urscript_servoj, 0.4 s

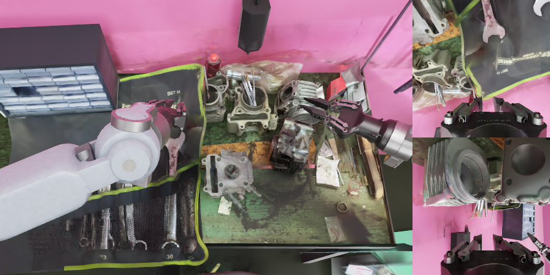R joints -149 -14 78 96 -102 -35 29, 498 -218 171, 57 80 -16, -81 58 0, 19. L joints -14 -37 50 -126 60 -29 64, 506 82 203, 65 -23 -72, 34 94 0, 20. Camera 114 51 918, 39 -3 -92, -9 -100 0
servoj([-2.6068, -0.2526, 1.3567, 1.6671, -1.7771, -0.6111, 0.5121]) # right
rq_move(209) # right
servoj([-0.2487, -0.6419, 0.8642, -2.1922, 1.0400, -0.5057, 1.1147]) # left
rq_move(206) # left

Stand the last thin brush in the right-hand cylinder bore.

halt
